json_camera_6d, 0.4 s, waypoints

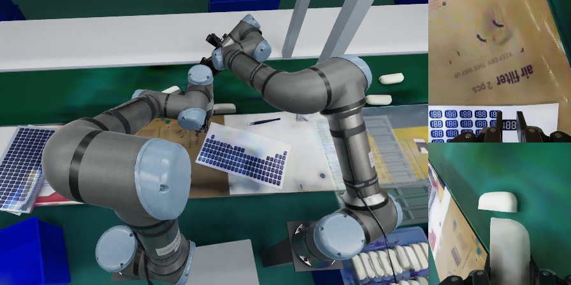R -63 -286 1118, -69 60 41, 52 1 86, 39. L -39 -59 1033, 1 46 89, 33 -84 44, 18. Camera 949, -1 -47 -88
{"right": {"position": [-0.063, -0.286, 1.118], "rotation": [-0.512, -0.797, 0.320, 0.516, 0.012, 0.856], "gripper": 0.039}, "left": {"position": [-0.039, -0.059, 1.033], "rotation": [-0.943, -0.292, 0.162, 0.334, -0.836, 0.436], "gripper": 0.018}}

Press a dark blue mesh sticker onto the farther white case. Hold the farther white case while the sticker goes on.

{"right": {"position": [-0.063, -0.286, 1.119], "rotation": [-0.513, -0.797, 0.319, 0.516, 0.010, 0.856], "gripper": 0.000}, "left": {"position": [-0.034, -0.152, 1.052], "rotation": [-0.812, -0.433, 0.390, 0.505, -0.857, 0.100], "gripper": 0.000}}
